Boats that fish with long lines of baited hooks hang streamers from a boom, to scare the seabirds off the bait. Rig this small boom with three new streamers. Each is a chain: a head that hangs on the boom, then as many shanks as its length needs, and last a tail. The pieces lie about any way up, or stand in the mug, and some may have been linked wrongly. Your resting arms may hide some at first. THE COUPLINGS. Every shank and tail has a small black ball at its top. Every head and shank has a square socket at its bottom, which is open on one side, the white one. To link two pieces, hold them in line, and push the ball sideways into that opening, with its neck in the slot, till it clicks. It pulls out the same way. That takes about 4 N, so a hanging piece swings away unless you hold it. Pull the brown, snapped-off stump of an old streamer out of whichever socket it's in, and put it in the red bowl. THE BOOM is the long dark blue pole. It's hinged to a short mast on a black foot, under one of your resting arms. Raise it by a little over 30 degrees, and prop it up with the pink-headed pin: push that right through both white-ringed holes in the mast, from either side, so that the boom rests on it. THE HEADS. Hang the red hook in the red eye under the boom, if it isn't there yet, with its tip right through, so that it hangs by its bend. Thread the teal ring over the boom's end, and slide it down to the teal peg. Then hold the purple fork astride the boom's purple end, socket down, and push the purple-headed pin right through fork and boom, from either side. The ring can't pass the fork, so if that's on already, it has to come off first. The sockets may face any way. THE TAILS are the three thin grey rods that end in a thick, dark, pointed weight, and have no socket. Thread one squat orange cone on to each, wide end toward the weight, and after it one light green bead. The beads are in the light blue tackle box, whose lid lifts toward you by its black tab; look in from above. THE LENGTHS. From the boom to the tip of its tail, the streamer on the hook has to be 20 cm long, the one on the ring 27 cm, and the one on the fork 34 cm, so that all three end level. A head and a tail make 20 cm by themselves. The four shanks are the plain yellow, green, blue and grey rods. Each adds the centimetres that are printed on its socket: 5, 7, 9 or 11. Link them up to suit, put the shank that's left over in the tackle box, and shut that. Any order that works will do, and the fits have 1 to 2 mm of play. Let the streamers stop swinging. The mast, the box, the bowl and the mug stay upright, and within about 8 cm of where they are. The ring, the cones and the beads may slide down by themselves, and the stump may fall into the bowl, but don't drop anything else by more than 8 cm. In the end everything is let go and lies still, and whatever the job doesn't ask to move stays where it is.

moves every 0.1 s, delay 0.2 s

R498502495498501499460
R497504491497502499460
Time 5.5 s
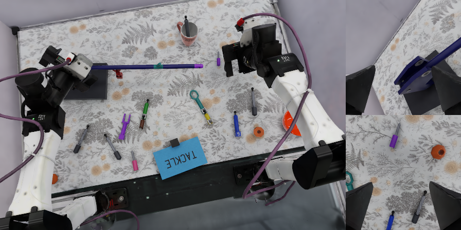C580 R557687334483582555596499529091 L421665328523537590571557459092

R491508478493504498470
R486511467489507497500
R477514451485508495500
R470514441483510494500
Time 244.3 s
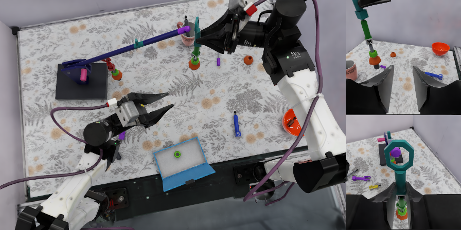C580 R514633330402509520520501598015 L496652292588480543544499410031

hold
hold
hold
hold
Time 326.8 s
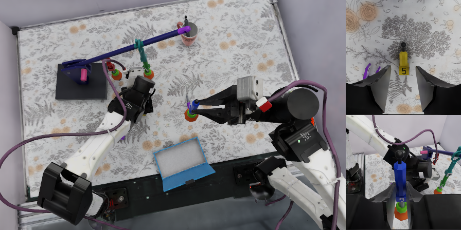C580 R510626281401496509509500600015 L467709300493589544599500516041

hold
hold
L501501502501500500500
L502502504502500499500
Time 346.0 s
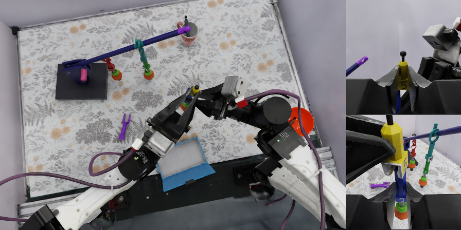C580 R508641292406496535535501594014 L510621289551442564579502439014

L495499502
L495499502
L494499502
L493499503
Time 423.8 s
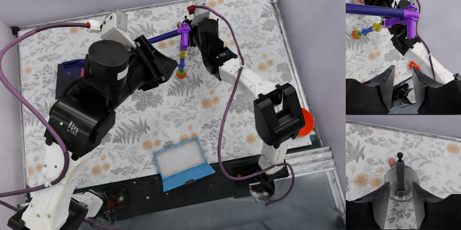C580 R515691373469538587594497535035 L496623305549550572570429502028

R498497501 L501501502
R499498501 L501501502
L501501502
L500501502
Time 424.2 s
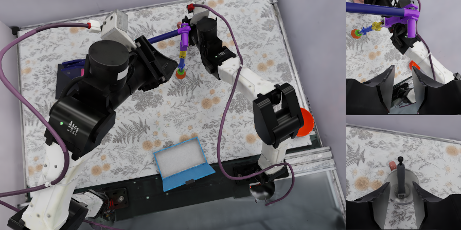C580 R515690373470537588594497534035 L496623305549550571570429502028

L500501502
L500501502
L500501502
L500501502
L500501502
L500500502
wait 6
L500498500
L500498500
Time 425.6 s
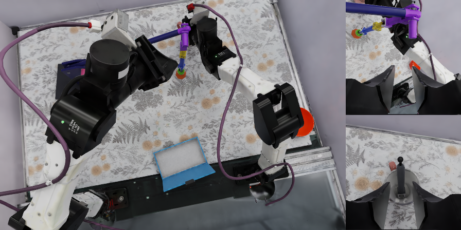C580 R515690373470537588594497534035 L496624306549551571570429502028

L500498500
R498501501500498501500 L500498500
R495502502499496501500 L500498500
R493504505499494502500 L500498500
R492505508498493502500
R496507512498494501500
R500508516499497501500
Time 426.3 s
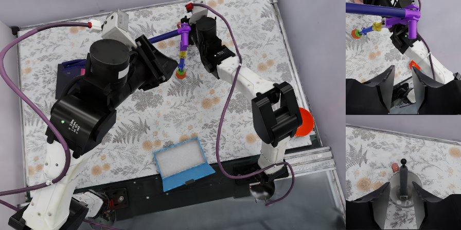C580 R512691374466537586593499537035 L496624306549550571570429502028

R503510515
R503511513
R502509510
R501505508
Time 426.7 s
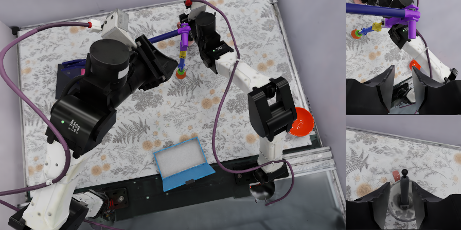C580 R511693379464536586592500539035 L496624306549550571570429502028

R503503505
R505503502
R506504500
R506505500
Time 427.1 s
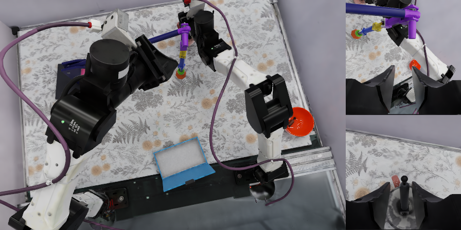C580 R510693381463535586592501539035 L496624306549550571570429502028

R506505500
R506505500
R506504500
R504504499
R501503499
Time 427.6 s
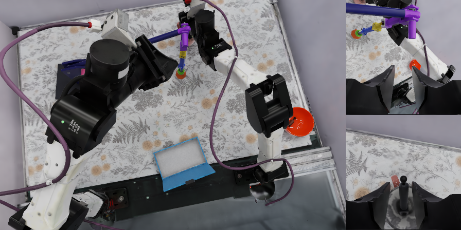C580 R511694382463536586592501539035 L496624306549550571570429502028

R500501499
hold
hold
hold
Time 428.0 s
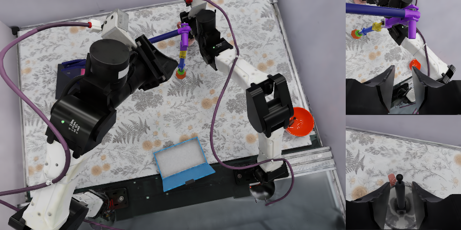C580 R512694382464537585592501539035 L496624306549550571570429502028

R499500499500500500465
R499500499500500500464
R499501499500500500477
R499501499500500500486
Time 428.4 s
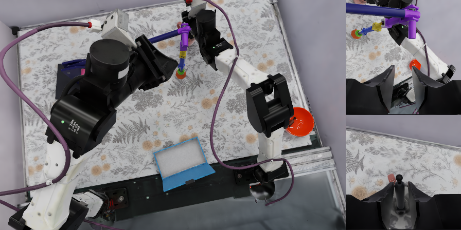C580 R512694382463537585592500539014 L496624306549550571570429502028

R499500499500500500486
R499500499500500500486
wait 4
R500500498499500499490
R501499498497500499490
R501494497496500498490
R502489495494500497490
R502477496495500497490
R502466497496500498490
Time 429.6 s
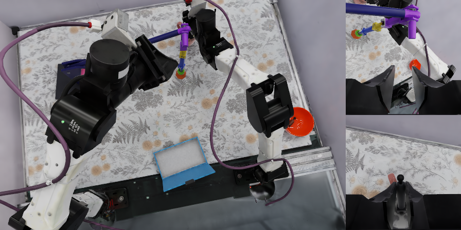C580 R512694381464540584592500539014 L496624306549550571570429502028

R501455499
R501445500
R500439501503500502490
R499435502505500503490
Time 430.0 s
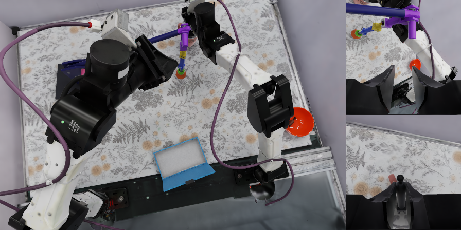C580 R512690381465546582592500539015 L496624306549550571570429502028

R499438503507500504490
R499439504508500504490
R499448503508500504490
R500455501507500504490
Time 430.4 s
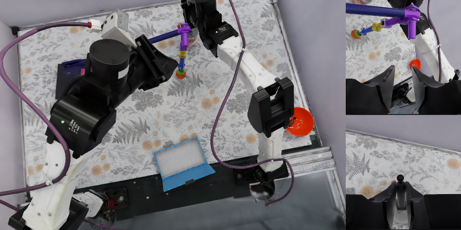C580 R511681383465545582592500539015 L496624306549550571570429502028

R501463499506500503490
R502466497505500503490
R504460496506500503490
R506455494508499504490
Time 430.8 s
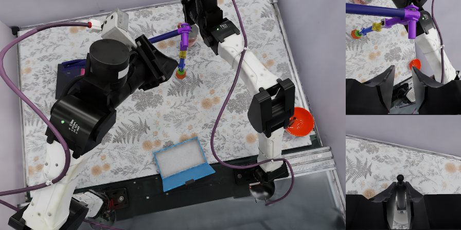C580 R511678383465543583592500539015 L496624306549550571570429502028

R513450486510498505490
R520448479512498505490
R530459466512497504490
R536468460512497503490
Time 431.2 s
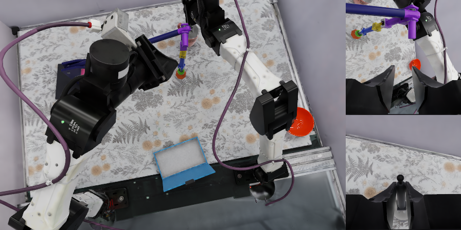C580 R512674379463543582591500541015 L496624306549550571570429502028

R539485445508496499490
R537495436506495497490
R530505424502493493490
R525513418500491490490
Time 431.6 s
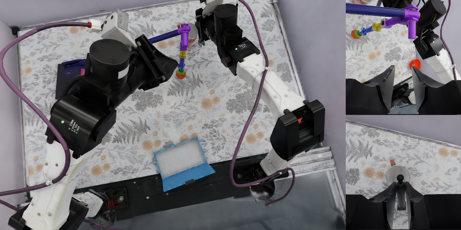C580 R524675361462544581590498543015 L496624306549550571570429502028

R517519412497487486490
R511527406493484483490
R507533402490481478490
R507538401487479474490
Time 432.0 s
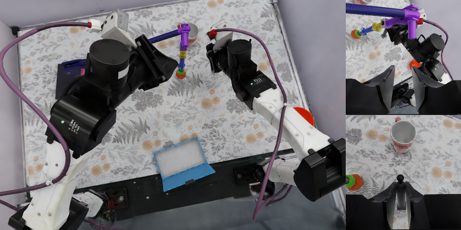C580 R530681334459552575584490553015 L496624306549550571570429502028

R505538403486477471490
R506538405485475468490
R502535408484472466490
R500533409484470464490
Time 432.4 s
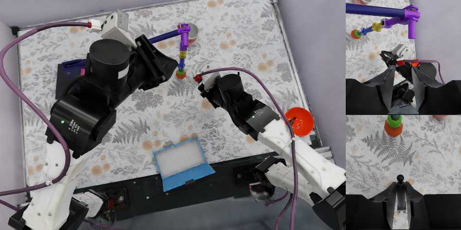C580 R525688304454569556563481575015 L496624306549550571570429502028

R494527413483467462490
R485517419484464462490
R478512427485463463490
R476510430485463463490
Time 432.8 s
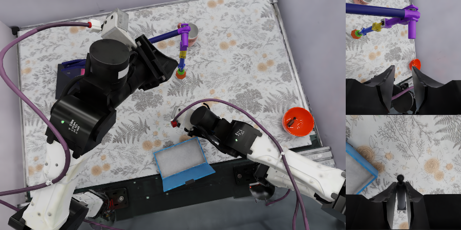C580 R518697275464590526522481596015 L496624306549550571570429502028

R472513439487467468490
R468516447489471474490
R469521462493479483490
R470524473496485490490
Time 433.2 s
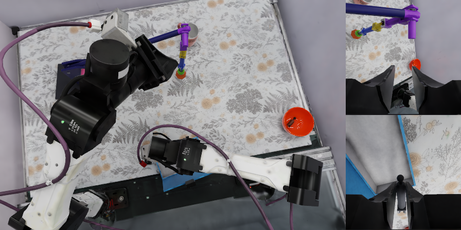C580 R502702255487599506480492598015 L496624306549550571570429502028

R481525485498492494490
R489524492499495497490
R497521496499498497490
R501518498
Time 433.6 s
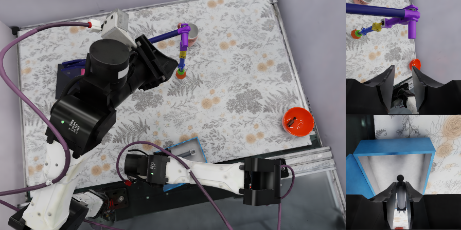C580 R494711248495600502467497594015 L496624306549550571570429502028

R507517498499499496490
R512517498499499494490
R514514498499499494490
R513512498499499494490
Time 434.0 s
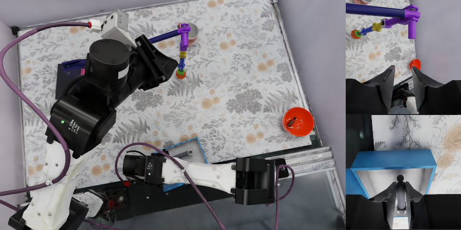C580 R492714248494600502467496594015 L496624306549550571570429502028

R512509498499499495490
R511507498499500495490
R511507498499500495490
R511507498499500495490
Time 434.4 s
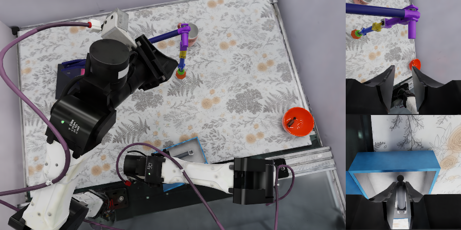C580 R493715248495600502467497594015 L496624306549550571570429502028

R510507498499500495490
R508505498499500496490
R505502499
R504500499
R503499500
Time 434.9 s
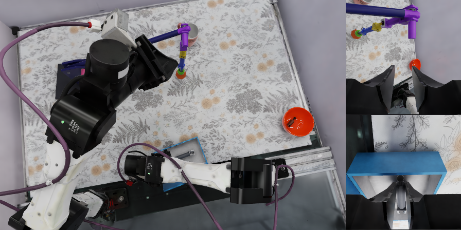C580 R494717247497600501467498594015 L496624306549550571570429502028

R503499500
R502499500
hold
hold
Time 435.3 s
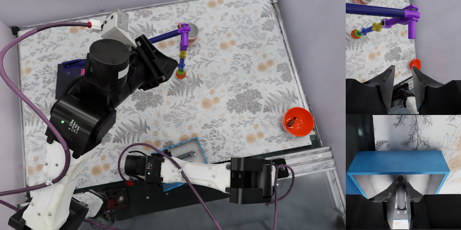C580 R495717247499600501467499594015 L496624306549550571570429502028

hold
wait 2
R500501500500500500517
R500503500500500499517
R500501500500500500516
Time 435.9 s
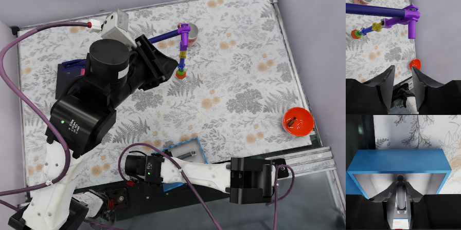C580 R495717247499600501467499594015 L496624306549550571570429502028

R499500500
R498499500
R498498500
R499495500
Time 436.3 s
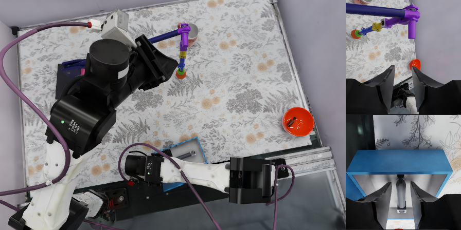C580 R495717247500600501467500594030 L496624306549550571570429502028

R500492500
R503487500500500499500
R505482500500500498500
R506472499500500498478
R503463500500500499478
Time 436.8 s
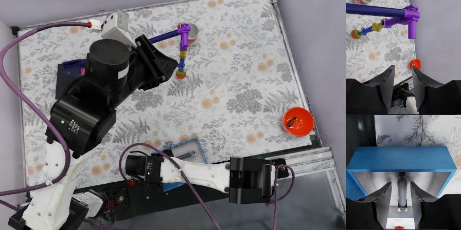C580 R498717247504600500467501594030 L496624306549550571570429502028

R502452499501504501484
R503443498501507502494
R505432495504516505494
R507424492506524508494
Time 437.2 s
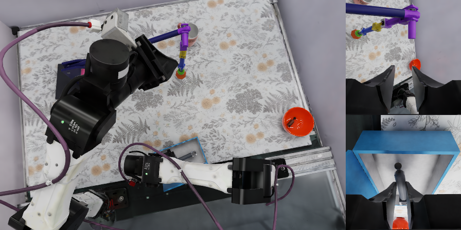C580 R499710247508600500468503595015 L496624306549550571570429502028

R509420489509535513490
R510420488512543516490
R509427486514550521504
R507434486514555525500
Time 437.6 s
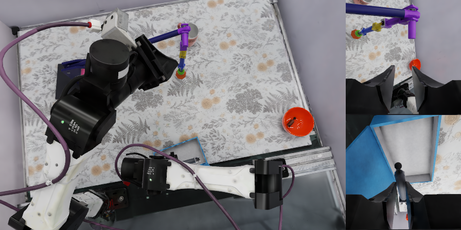C580 R501691243501600504492496600015 L496624306549550571570429502028

R508449486514557527500
R508458486513558528490
R510471486512557527490
R514483488511555525504
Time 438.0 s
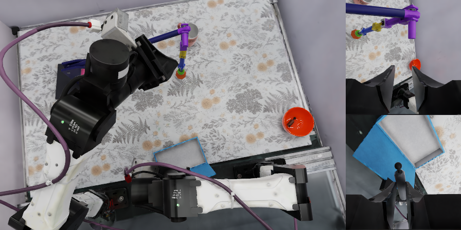C580 R504675236486597519538488592015 L496624306549550571570429502028

R516496490510554523500
R514501492509552523500
R512504493508547522490
R511506493508542521490
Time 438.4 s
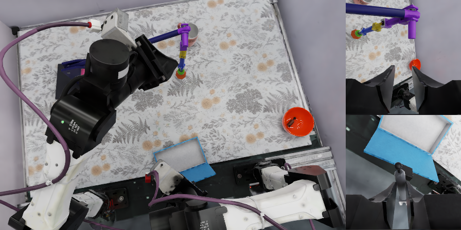C580 R510674227482592534575490565015 L496624306549550571570429502028

R510506495508532518504
R509506498508524514500
R506502502507514510500
R504500505506508508490
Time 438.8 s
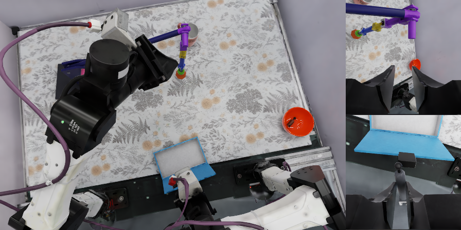C580 R515678222485589543591495542015 L496624306549550571570429502028

R502497507505505506490
R500495509505503505504
R498492509504503506500
R498492510505502505500
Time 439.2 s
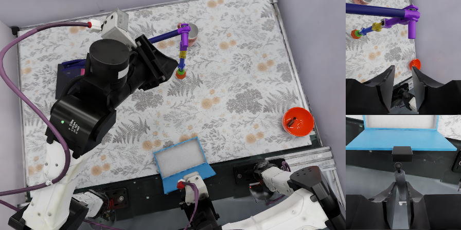C580 R517681220486587546594497535015 L496624306549550571570429502028

R498492510505502505490
R498492510505501505490
R499493508504501504504
R500494506503501503500
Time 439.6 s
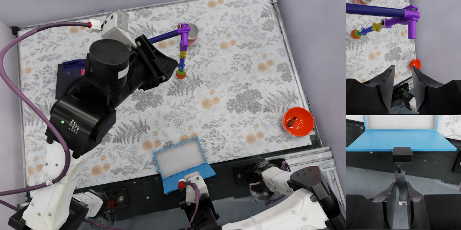C580 R516681221485586548594498534015 L496624306549550571570429502028

R501496504
R500499502501500501490
hold
R500501499499500500504
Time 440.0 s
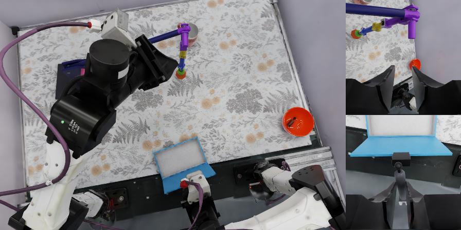C580 R516679222483584551594499533015 L496624306549550571570429502028

hold
hold
R500501498499500500490
hold
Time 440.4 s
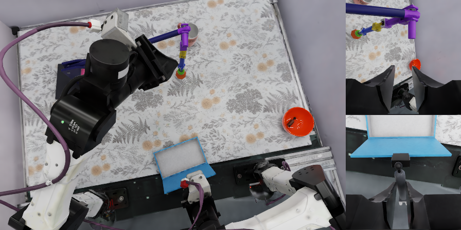C580 R516679222483584551594500533015 L496624306549550571570429502028

R499501498499500500504
R499501498
R499501498
R499501498499500500490
